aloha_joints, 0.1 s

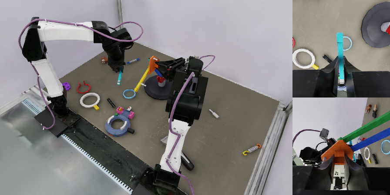R joints 18 109 60 50 -58 89, 378 -10 228, 24 97 0, 1 0 -100, 21. L joints -36 89 79 -62 -29 -64, 295 157 175, 50 22 -84, 52 -85 9, 10. Camera -230 -399 776, 54 42 -73, 60 -80 -1
[-0.628, 1.545, 1.373, -1.085, -0.501, -1.125, 0.11, 0.318, 1.910, 1.051, 0.870, -1.004, 1.550, 0.24]

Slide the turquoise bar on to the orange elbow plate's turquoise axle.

[-0.722, 1.602, 1.520, -1.103, -0.527, -0.949, 0.00, 0.318, 1.910, 1.051, 0.870, -1.004, 1.550, 0.01]
